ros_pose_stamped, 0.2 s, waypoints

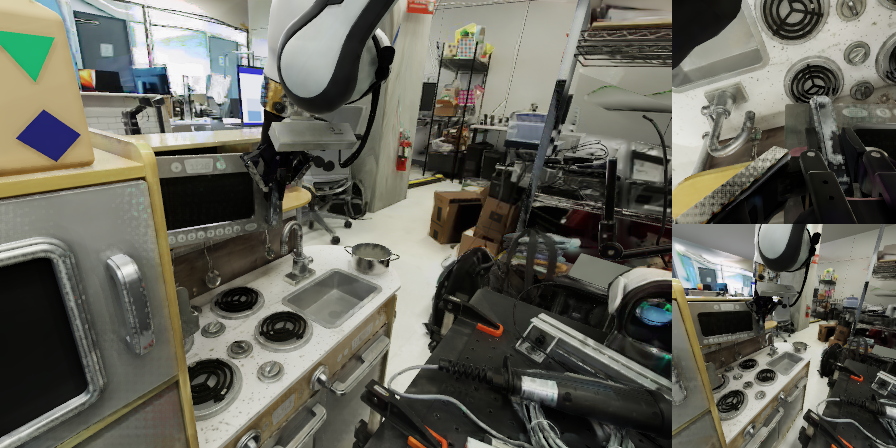R 677 29 332, 33 -9 -94, 24 97 -1, 18. Camera 202 413 511, 59 -72 -36, -76 -65 5
pose: {position: {x: 0.6771, y: 0.0289, z: 0.3316}, orientation: {x: 0.120, y: 0.978, z: -0.025, w: 0.170}}
gripper: {position: 0.0183}

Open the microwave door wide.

pose: {position: {x: 0.6138, y: 0.0630, z: 0.3327}, orientation: {x: 0.162, y: 0.973, z: -0.028, w: 0.159}}
gripper: {position: 0.0002}
